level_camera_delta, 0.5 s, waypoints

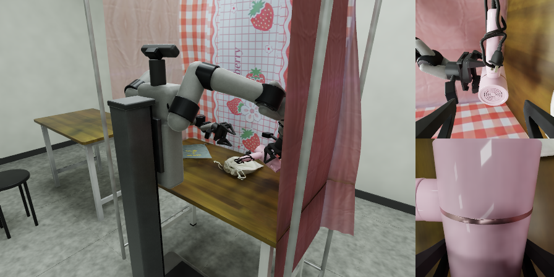R 307 523 1118, -35 90 26, 79 14 60, 66. L 124 447 1210, 67 28 -69, -23 96 17, 67. Camera 651, 0 34 94, 100 0 0

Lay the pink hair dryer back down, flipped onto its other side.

R504525423490475468459 L458531572474471527501
